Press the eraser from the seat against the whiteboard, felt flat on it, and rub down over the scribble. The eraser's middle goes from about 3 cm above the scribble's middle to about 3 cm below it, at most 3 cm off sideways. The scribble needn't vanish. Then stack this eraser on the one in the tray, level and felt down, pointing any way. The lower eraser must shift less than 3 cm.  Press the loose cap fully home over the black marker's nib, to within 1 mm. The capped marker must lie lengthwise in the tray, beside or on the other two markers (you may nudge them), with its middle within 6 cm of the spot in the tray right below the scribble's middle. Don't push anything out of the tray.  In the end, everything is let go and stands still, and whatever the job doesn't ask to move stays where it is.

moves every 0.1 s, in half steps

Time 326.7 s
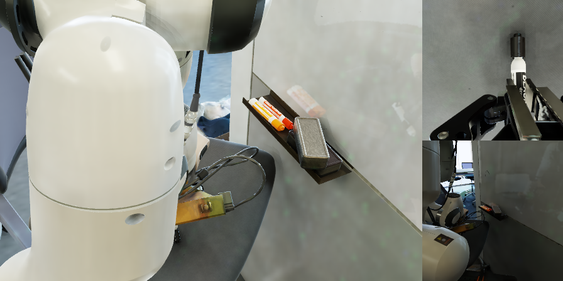C541 R479690407495597524403501475017e484534337

R503434527487496495490
R497420537491498497490
R493430531494502498490
R493446521
R494462511
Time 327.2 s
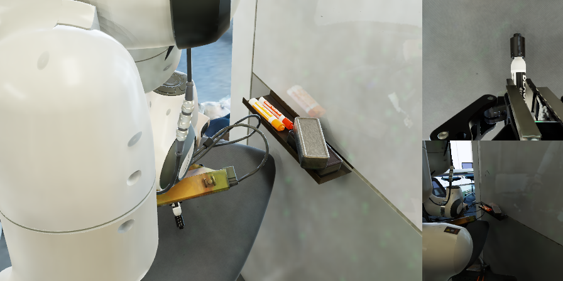C541 R481683411496598520404502472017e478530331

R492472506
R492476506
R492478506
R494482506
R497488503
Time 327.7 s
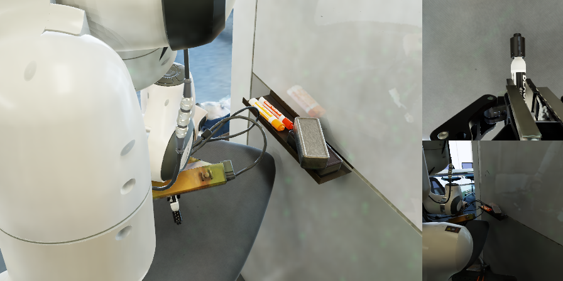C541 R480680412497598519404502473017e477529329

R500496500
hold
R503504499
R501506498
R500506500
R500506500
R500506500
R500506500
R500504500
hold
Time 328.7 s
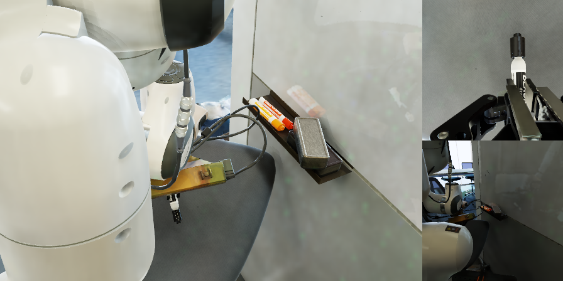C541 R480680412497598519403502474017e477529328

hold
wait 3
R522470523486494493490
R545442541471490485490
R563412561461490480490
R572392572457490476490
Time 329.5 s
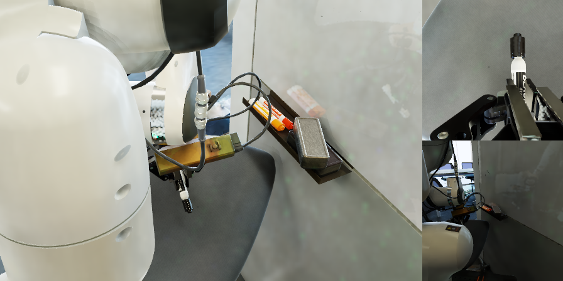C541 R486673416503600504406504467017e478529329

R569386575456490476490
R565392574454490475490
R570404584456490474490
R578418596459492471490
R575444599473496474490
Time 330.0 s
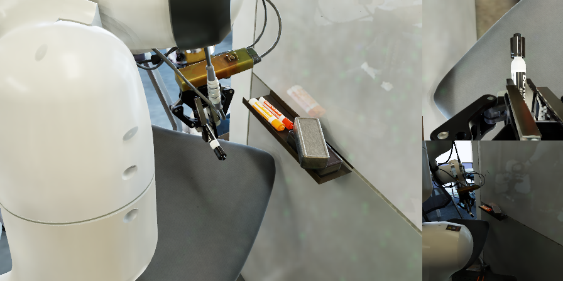C541 R501652428521596480410512459017e479532335

R568466596485498476490
R562480588493500478490
R540486565495500483490
R541486563500502483490
R545486565504502482490
